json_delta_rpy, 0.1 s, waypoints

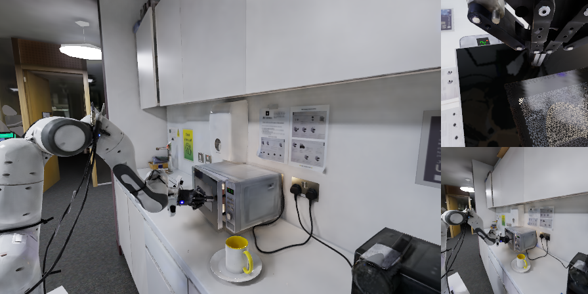R 687 -88 154, 82 -54 -19, -1 32 -95, 1. Camera -57 -754 548, 77 62 -14, 63 -78 -1

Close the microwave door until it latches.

{"arm": {"position": {"x": 34.0, "y": -7.1, "z": -6.7}, "rotation": {"roll": 1.7, "pitch": 0.2, "yaw": 0.2}, "grip": 0.00}}
